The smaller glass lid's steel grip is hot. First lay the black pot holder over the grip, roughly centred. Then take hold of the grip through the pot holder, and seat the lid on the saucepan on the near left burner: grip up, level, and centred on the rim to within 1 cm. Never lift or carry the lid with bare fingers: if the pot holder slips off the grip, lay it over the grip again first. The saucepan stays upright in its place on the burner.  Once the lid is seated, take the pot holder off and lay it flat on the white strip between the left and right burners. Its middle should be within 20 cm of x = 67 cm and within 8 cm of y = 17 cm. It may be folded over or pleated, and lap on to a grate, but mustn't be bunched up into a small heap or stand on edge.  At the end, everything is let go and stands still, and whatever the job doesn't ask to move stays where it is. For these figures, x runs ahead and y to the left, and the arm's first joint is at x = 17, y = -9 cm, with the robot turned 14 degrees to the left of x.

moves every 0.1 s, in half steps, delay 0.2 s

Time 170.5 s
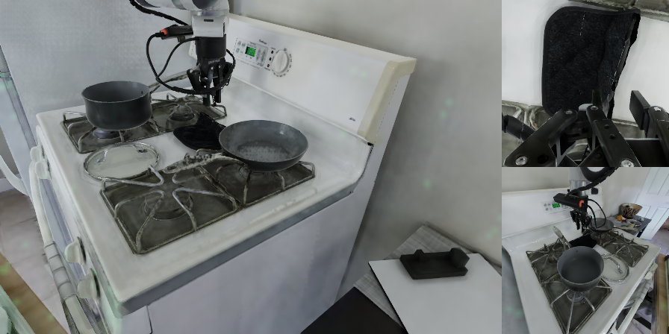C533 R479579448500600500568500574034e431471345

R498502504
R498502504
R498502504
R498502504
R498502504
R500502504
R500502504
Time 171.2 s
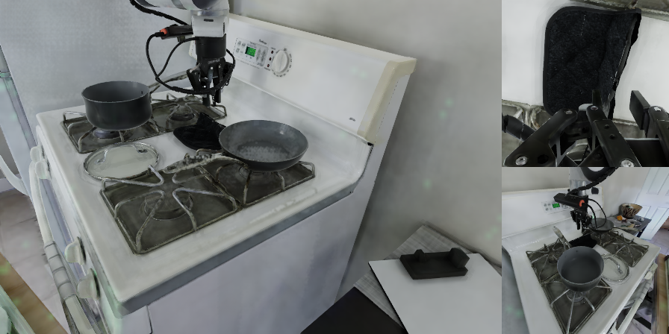C533 R478579448500600500568500573034e431471345

R500502504
R500502504
R500502504
R502502504
R502502504
R498502500500482500500
R494500498500464500500
R488500495500438500500
R485498489500418500500
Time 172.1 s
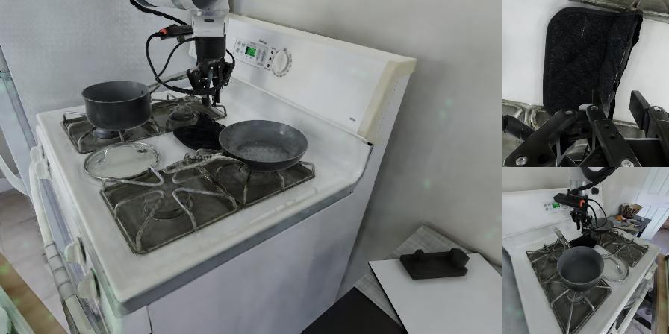C533 R478579448499600500563501578034e432471345

R483498481500406498500
R485496477500402498500
R486494473502400496500
R486492473502398494500
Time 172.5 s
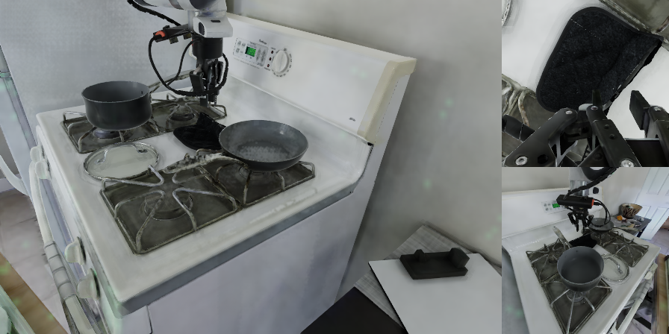C533 R475579448497600500524501597034e432471344

R488492471502398492500
R486492471502398492500
R488494471501398490500
R490496469501398488500
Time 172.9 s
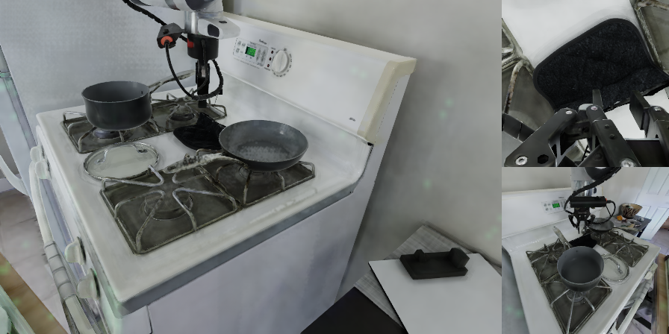C533 R471579446495600500472499596034e432470342

R492498468501396486500
R490500469501396484500
R490502469501396482500
R490504467501398480500
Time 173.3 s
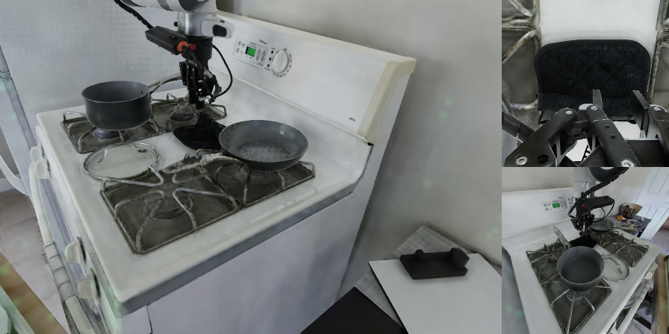C533 R468580444496600500428497569034e431468339

R492504466499398480500
R492504466499398480500
R494506468501396480500
R496506470501396480500
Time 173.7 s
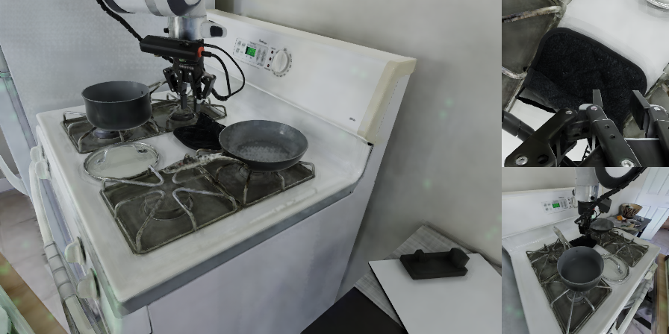C533 R464582441500600500403500524034e429466337

R496514470501400478500
R494518470503404478500
R494528472505418478500
R496536474507432478500
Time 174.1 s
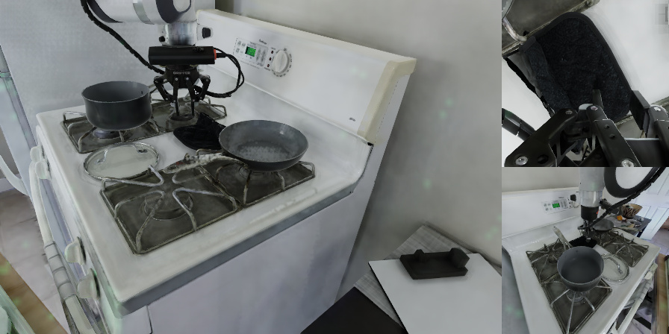C533 R461585439505600503404505473034e428465335

R501536476507448478500
R501532480507456480500
R503516486505472484500
R508502492503482488500
